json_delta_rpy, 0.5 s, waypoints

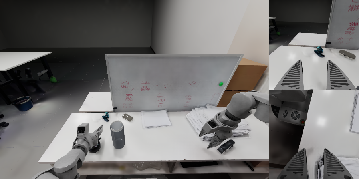R 252 -387 99, 14 6 -99, 96 24 15, 58. L 355 278 98, 89 6 -45, 8 -100 2, 82. Base. Camera -116 26 686, 85 -1 -53, -1 -100 0

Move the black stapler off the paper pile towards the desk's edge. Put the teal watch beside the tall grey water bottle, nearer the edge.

{"right": {"position": {"x": 4.2, "y": -142.1, "z": -10.3}, "rotation": {"roll": -22.9, "pitch": 3.1, "yaw": 7.5}, "grip": 0.50}, "left": {"position": {"x": 136.8, "y": -29.0, "z": -23.9}, "rotation": {"roll": -0.9, "pitch": 26.4, "yaw": 9.0}}}
